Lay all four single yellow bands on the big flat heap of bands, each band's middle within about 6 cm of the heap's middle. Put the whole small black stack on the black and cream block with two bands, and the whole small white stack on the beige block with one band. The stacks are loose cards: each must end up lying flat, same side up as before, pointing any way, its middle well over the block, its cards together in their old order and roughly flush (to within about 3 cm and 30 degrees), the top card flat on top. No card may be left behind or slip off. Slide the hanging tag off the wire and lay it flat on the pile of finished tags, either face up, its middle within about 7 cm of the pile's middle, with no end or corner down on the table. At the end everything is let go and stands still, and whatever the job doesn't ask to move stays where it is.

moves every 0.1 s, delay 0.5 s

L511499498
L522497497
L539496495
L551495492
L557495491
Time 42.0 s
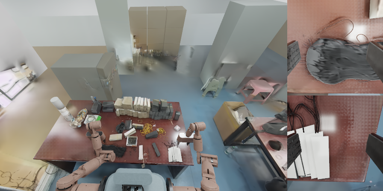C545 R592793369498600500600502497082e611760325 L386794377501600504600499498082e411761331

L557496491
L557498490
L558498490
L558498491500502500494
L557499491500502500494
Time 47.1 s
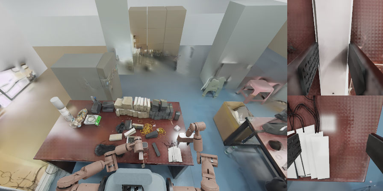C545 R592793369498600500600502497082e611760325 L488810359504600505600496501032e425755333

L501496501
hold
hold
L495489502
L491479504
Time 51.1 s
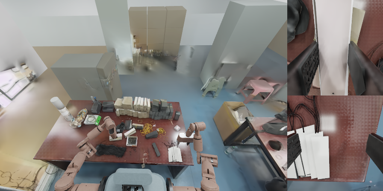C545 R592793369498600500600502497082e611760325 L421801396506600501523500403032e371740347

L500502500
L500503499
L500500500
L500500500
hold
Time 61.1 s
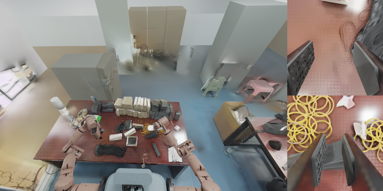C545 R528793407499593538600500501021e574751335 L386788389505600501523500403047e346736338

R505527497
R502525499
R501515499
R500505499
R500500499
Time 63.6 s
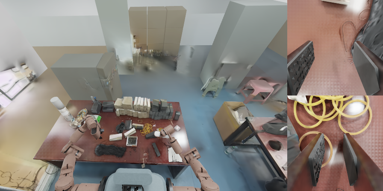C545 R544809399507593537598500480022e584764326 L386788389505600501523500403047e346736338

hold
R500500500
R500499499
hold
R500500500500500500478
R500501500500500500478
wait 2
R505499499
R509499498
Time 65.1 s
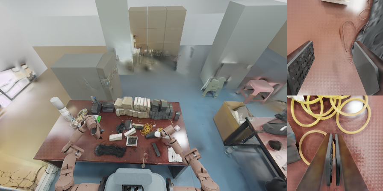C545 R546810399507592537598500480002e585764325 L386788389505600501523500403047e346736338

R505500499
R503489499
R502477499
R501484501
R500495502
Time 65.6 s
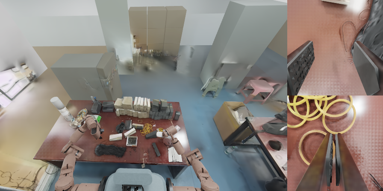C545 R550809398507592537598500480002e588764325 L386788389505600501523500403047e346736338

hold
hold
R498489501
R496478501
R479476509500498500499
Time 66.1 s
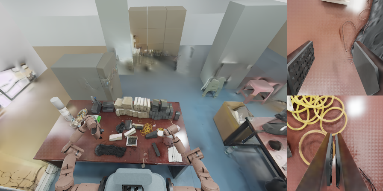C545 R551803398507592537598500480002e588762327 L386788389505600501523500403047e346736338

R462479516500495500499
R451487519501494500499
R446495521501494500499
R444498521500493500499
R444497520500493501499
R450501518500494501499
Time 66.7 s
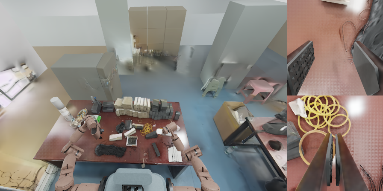C545 R546796400507593537598499482002e584758331 L386788389505600501523500403047e346736338

R457505516500495500499
R471512510500497500499
R482518505e492492501
R492521502e500499500
R499521501
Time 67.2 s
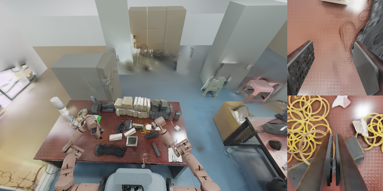C545 R517795412502593538600500494002e564746336 L386788389505600501523500403047e346736338

R500513500500499500514
R500505499500500500513
hold
hold
hold
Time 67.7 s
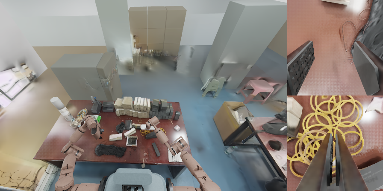C545 R508804416501593538600500497002e556741337 L386788389505600501523500403047e346736338

hold
R503492506
R507485511501500500500
R517488525505500500500
R526495537509500500500
R531498543510500500507
R533499545509500500507
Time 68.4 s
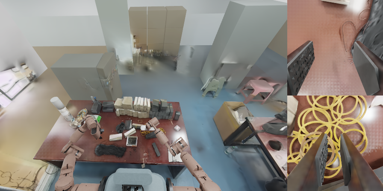C545 R508805416501593538600500497015e558742337 L386788389505600501523500403047e346736338

R530503539508501500505e518496507
R525505533508501500500
R516512521504500499500
R508518509
R503511503
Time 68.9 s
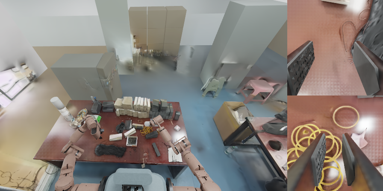C545 R521801434501586550600500498021e564741339 L386788389505600501523500403047e346736338

R500502501
hold
hold
hold
R500501500
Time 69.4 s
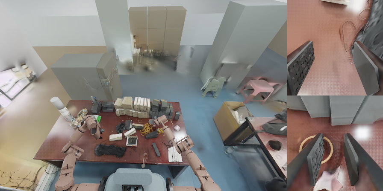C545 R529806444502583556600499497024e568741340 L386788389505600501523500403047e346736338

R499501501
R498501501
R498501501
R498502501
R499502501
R500502500
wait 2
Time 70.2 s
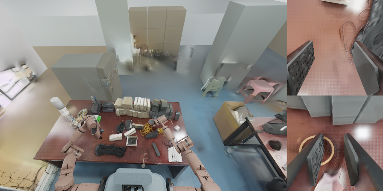C545 R529807445502583556600499497024e567740340 L386788389505600501523500403047e346736338

R500502500
R500502500
R500502500
R500503500
R500503500
R500502500
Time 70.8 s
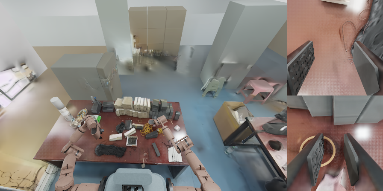C545 R528808445502583556600500497024e567740340 L386788389505600501523500403047e346736338

R500502500
R500502500
R500503499
R500503499
R500500500
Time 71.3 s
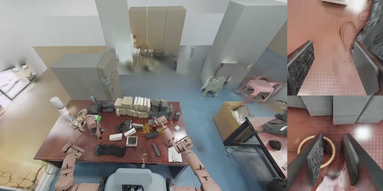C545 R529809445502583556600499497024e567740340 L386788389505600501523500403047e346736338

R500500500
hold
R500500499
R501499499
hold
R501501499500500500477
R500501500500500500477
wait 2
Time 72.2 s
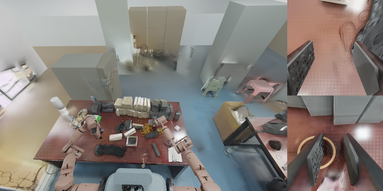C545 R528809445502583556600499497024e567740340 L386788389505600501523500403047e346736338

R500487500
R500473500
R500481501
R500495501
hold
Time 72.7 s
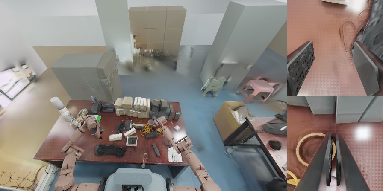C545 R528809445502583556600499498003e567740340 L386788389505600501523500403047e346736338

hold
R495496494
R490492488
R481495478
R474499470
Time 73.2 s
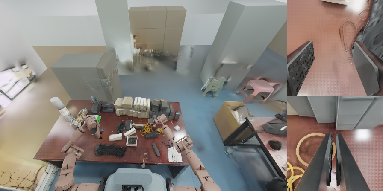C545 R527802445501583556600500498003e567740341 L386788389505600501523500403047e346736338

R474504470
R477507474
R485512484
R492516492
R497510496500500500514
R499504498500500500512
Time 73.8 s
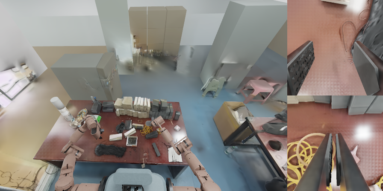C545 R518801433502583556600500497003e566744338 L386788389505600501523500403047e346736338

hold
Re503497503
Re503497503
hold
hold
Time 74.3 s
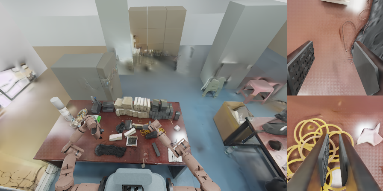C545 R513806428502583556600500498013e563748335 L386788389505600501523500403047e346736338

hold
hold
R497491504
R492483507501499501500
R479486518507492502500
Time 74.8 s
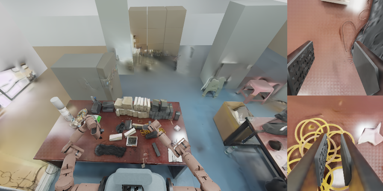C545 R513806428501583556600500498015e564747336 L386788389505600501523500403047e346736338

R468492527512486502500
R463497531513484502507
R460499533513484502507
R466504528511487503505
R473507522509488503500
R484513513504494501500
R493518506
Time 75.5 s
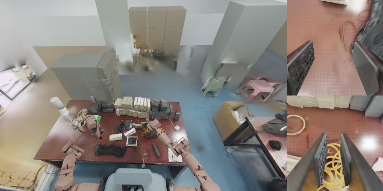C545 R502801440489574567599500516020e562744337 L386788389505600501523500403047e346736338

R495510501
R498502500
hold
hold
hold
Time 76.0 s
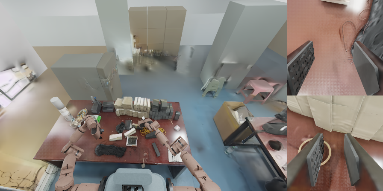C545 R491806451476564573595499531024e556741337 L386788389505600501523500403047e346736338

hold
R499500500
R499502500
R499502500
R499502500
hold
R500502500
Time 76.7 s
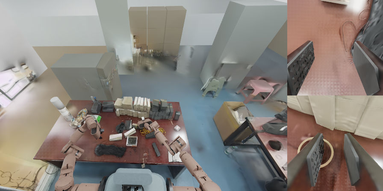C545 R490807451476564573595500531024e554739337 L386788389505600501523500403047e346736338

R500502500
R500503500
R500502500
R500500500
hold
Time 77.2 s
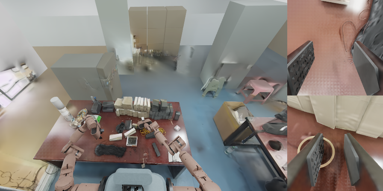C545 R490808451476564573595500531024e553738336 L386788389505600501523500403047e346736338

hold
hold
R500501500500500500476
R500501500500500500476
hold
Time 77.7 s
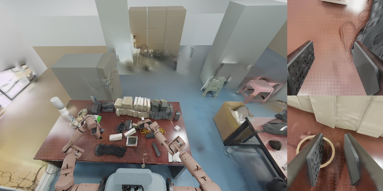C545 R490808451476564573595500531024e552738336 L386788389505600501523500403047e346736338

hold
R500486500
R500473500
R500483501
R501496501
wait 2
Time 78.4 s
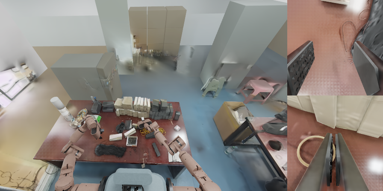C545 R489806450476565572595499532003e553738337 L386788389505600501523500403047e346736338

hold
hold
R504492496
R509484492
R524489481
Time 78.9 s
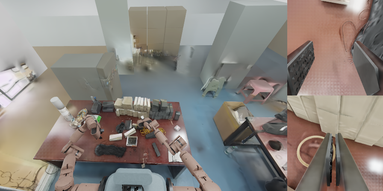C545 R489801450476564573595499532003e558741337 L386788389505600501523500403047e346736338

R536496472
R544505467
R544504466
R536510474
R526516482
R515520489
R507522495
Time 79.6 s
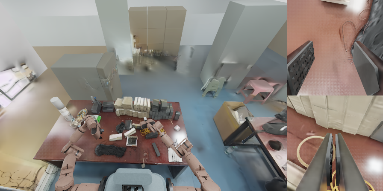C545 R501796439475564573595500532003e573751334 L386788389505600501523500403047e346736338

R502513498500500500514
R501505499500500500513
hold
hold
hold
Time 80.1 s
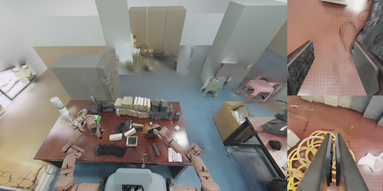C545 R512803430476564573595500532003e588759329 L386788389505600501523500403047e346736338

hold
R500488499
R500475499
R504471483498500499505
R509471466495500498505
R514483453493499498510
R515495446492499497508
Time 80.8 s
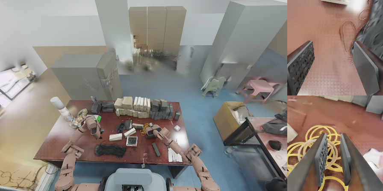C545 R512804429476564573595500532015e589760328 L386788389505600501523500403047e346736338

R518502443492499496510
R516500443492499497508
R516500443492499497511
R517501443492499496509
R516502444492499496510
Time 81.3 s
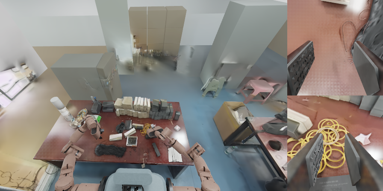C545 R516793413477571567595500532026e595757330 L386788389505600501523500403047e346736338

R519499449493497495508
R520504463496496494506
R516509474499497494500
R506515479500498497500e463432511
R502516487502497498500e463459505
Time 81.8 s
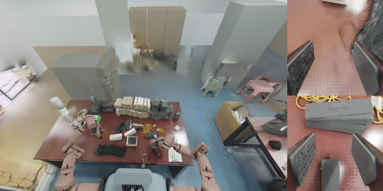C545 R522795381480582553595503532046e603748332 L386788389505600501523500403047e346736338

R501509494
R500502498
hold
hold
hold
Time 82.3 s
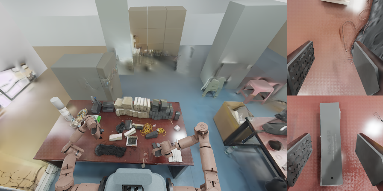C545 R529801362483587546595501532054e601698348 L386788389505600501523500403047e346736338

hold
R497506501
R495512502500498500500
R497516500
R500517500
R500511499500500500460
R500503499500500500460
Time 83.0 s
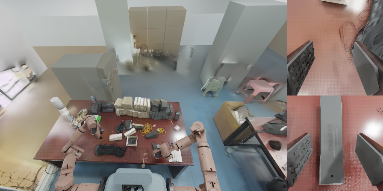C545 R528803362483587547594500534054e596694349 L386788389505600501523500403047e346736338

R500500499500500500468
R500500500500500500468
R500501500500500500468
R500496500
R500490500
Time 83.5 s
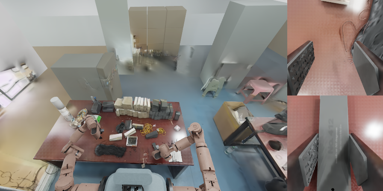C545 R527809362482586547593500536033e595699349 L386788389505600501523500403047e346736338

R500484500e498480499
R500480501e498475498
R500486502
R500495501
hold
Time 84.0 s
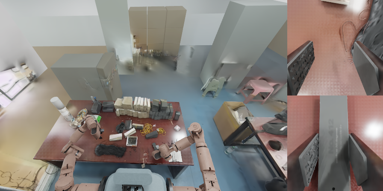C545 R527808362482587547593500536033e595698349 L386788389505600501523500403047e346736338

hold
hold
R499491506
R499481512
R490477525500498500490
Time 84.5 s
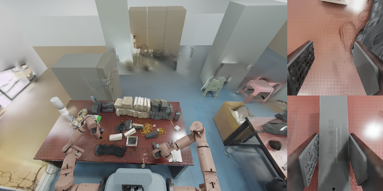C545 R528802362483586547594500535033e595691348 L386788389505600501523500403047e346736338

R481477536500496500490
R473486541500494501490
R468495542500493501490
R466499542500493501490
R464500541500492501490
R465501540499492501490e486527505
R465501541499493501490e483532505
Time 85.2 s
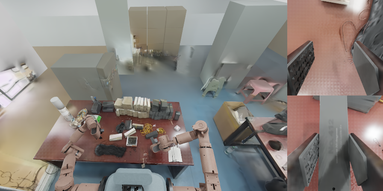C545 R520793376479587545590499543033e595685347 L386788389505600501523500403047e346736338

R464502540499494501490
R464502539499493501490
R464501538499493501490
R464502539499493501490
R467506532498493501490e451533491
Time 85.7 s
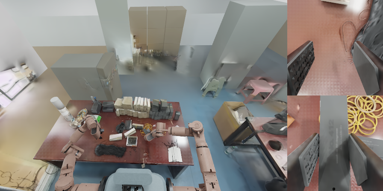C545 R503792399472586542581498558033e587692349 L386788389505600501523500403047e346736338

R472510526498495501490e445528485
R481517514498498501490
R488521503
R494513500
R498504499
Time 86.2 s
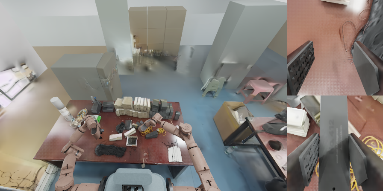C545 R486792422466586537570498571033e570706348 L386788389505600501523500403047e346736338

hold
hold
hold
R500502499
R500503500
